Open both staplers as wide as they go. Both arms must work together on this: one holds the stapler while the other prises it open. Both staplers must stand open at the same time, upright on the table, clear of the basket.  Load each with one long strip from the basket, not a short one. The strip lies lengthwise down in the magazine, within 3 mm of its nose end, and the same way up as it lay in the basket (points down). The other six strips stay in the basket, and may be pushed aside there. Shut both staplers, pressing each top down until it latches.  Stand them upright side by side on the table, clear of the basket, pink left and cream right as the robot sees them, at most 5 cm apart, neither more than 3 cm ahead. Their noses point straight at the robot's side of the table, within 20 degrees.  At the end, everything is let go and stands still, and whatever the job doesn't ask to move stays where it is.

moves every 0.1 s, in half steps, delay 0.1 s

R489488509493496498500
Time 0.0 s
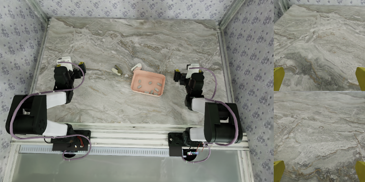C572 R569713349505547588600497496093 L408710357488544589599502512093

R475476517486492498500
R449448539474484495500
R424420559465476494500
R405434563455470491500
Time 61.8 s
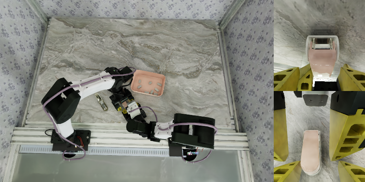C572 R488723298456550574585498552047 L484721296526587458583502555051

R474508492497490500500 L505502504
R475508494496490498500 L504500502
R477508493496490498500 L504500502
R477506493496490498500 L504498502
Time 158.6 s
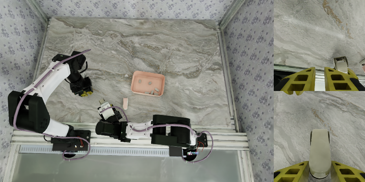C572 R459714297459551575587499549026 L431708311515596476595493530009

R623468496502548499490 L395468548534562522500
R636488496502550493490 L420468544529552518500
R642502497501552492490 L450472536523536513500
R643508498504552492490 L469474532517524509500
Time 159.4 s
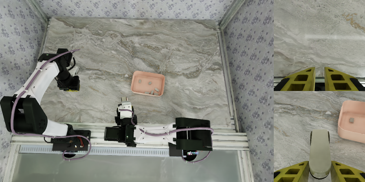C572 R485708295490554584599502511026 L418706315502599483600499502009

R556528500510514493490 L489480521512504503500
R540520499510508493490 L493486513508502501500
R533516500510506490490 L495496506
R531516501510504487490
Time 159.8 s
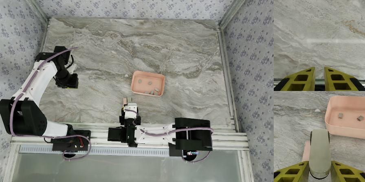C572 R490710295495554584600505503026 L416704318500599489600500500009

R531514501509502485490
R531516501509502485490
R526514500507502487490
R518510501505500491490
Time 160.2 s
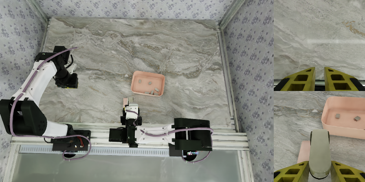C572 R492711295498552586600501502026 L416704318500599490600500500009

R508504501504500495490
R504500502
hold
hold
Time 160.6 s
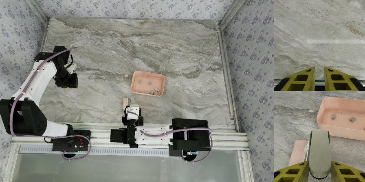C572 R494712295499550586600499502026 L416704319500599490600500500009

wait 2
R499518498
R499534498
R499532498
R494532499
R487528500499500508490
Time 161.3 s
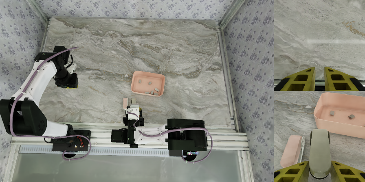C572 R495716295501550586600495502026 L416704319500599490600500500009

R487530500499500508490
R490526500499500508490
R489520499499500508490
R487518500499500508490
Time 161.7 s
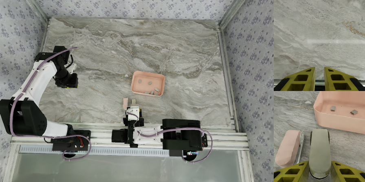C572 R495720295501550586600495502026 L416704319500599490600500500009

R489516499499500508490
R489518499499500508490
R489520499500500507490
R489518499500500507490
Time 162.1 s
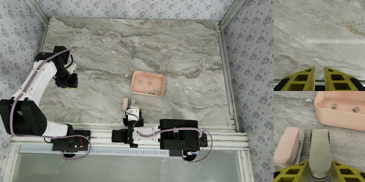C572 R495722295501550586600495502026 L416704319500599490600500500009

R492512499500500507490
R492504499499500508490
R492502499499500508490
R492502499499500508490
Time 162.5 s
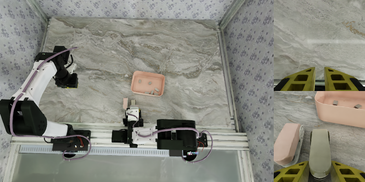C572 R494724295500550586600495502026 L416704319500599490600500500009

R493502500500500507490
R494502499499500506490
R494500499
hold
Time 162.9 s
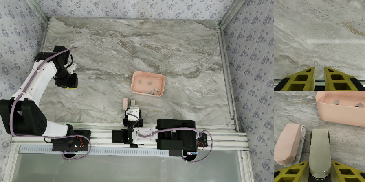C572 R494724295499550586600498502026 L416704319500599490600500500009

hold
hold
hold
R500500500500500500526
R500500500500500500526
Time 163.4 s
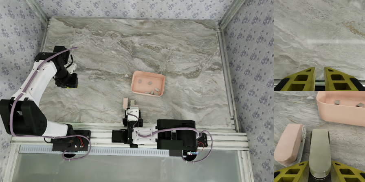C572 R494724295499550586600498502029 L416704319500599490600500500009

R500500500500500500522
hold
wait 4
R501496492
R501492484
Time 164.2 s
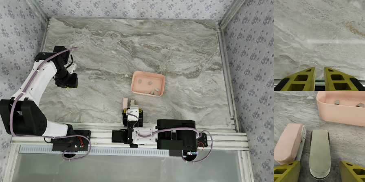C572 R493724295499550586600499502051 L416704319500599490600500500009

R503482468
R504472456
R503462455
R504458459
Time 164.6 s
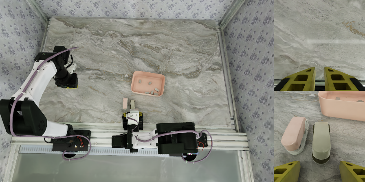C572 R492722288496550586600500504051 L416704319500599490600500500009

R510456464500506497500
R514456466501506494500
R515462473501504494500
R515468481500504493500
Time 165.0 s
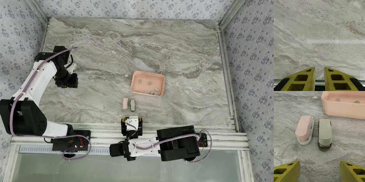C572 R492718282496550587600501504051 L416704319500599490600500500009

R515474486500504493500
R510476490499504496500
R505480494
R506484498498502494500
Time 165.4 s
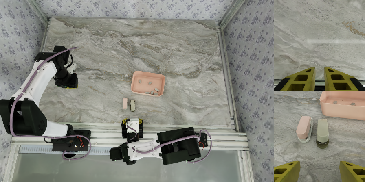C572 R493716281497549587600501503051 L416704319500599490600500500009

R504486499496502495500
R504486499
R504486499
R503488498
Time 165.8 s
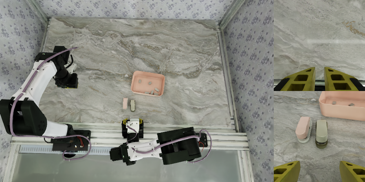C572 R493716281498549587600499503051 L416704318500599490600500500009

R503490498
R503494500
hold
hold
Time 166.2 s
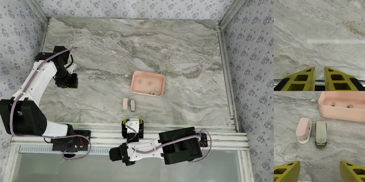C572 R494714280499550587600499502051 L416704318500599490600500500009

hold
hold
hold
hold
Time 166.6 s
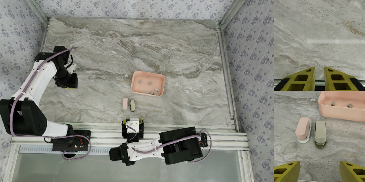C572 R494714280499551586600499502051 L416704318500599490600500500009

hold
hold
hold
hold
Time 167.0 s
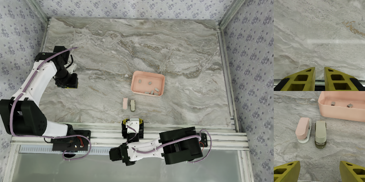C572 R494714280499551586600499502051 L416704318500599490600500500009

hold
hold
hold
hold
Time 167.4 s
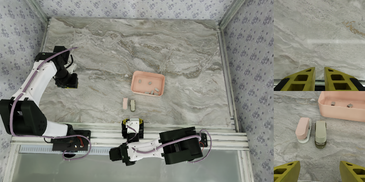C572 R494714280499551586600499502051 L416704318500599490600500500009

done
